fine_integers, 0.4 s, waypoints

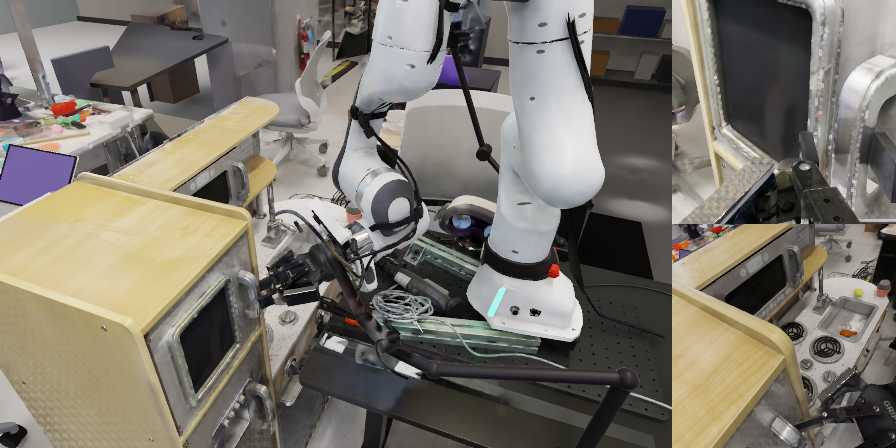R 403 293 316, 62 76 -20, 77 -63 0, 36. Camera 47 764 857, 34 -76 -56, -91 -41 0
40315,29339,31583,-18853,-8902,-15400,3596

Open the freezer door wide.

41233,29624,30987,-18970,-8916,-15293,37
